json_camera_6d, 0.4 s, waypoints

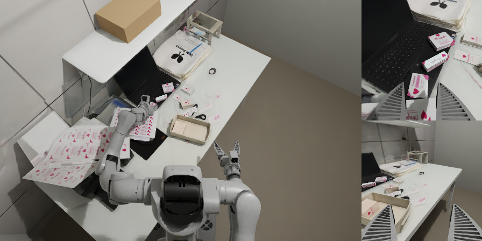R 258 125 1254, -1 -64 77, 100 0 1, 119. L -205 -102 1514, 11 -23 97, 99 14 -7, 65. Camera 1374, 0 -46 -89
{"right": {"position": [0.258, 0.125, 1.254], "rotation": [0.009, -0.766, -0.642, 1.000, 0.003, 0.010], "gripper": 0.119}, "left": {"position": [-0.205, -0.102, 1.514], "rotation": [0.121, -0.963, -0.242, 0.987, 0.142, -0.073], "gripper": 0.065}}

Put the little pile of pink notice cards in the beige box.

{"right": {"position": [0.258, 0.125, 1.254], "rotation": [0.009, -0.766, -0.642, 1.000, 0.003, 0.010], "gripper": 0.119}, "left": {"position": [-0.208, -0.112, 1.552], "rotation": [0.121, -0.960, -0.254, 0.987, 0.144, -0.075], "gripper": 0.066}}
